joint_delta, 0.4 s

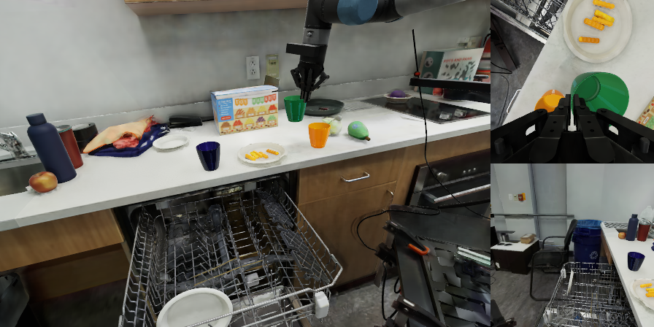R joints -223 -68 75 -105 -87 -113, 601 -351 194, 14 -4 -99, 94 -32 14, 3. Camera 444 457 366, 39 -80 -45, -91 -41 -7

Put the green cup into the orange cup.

R427428610458502496497
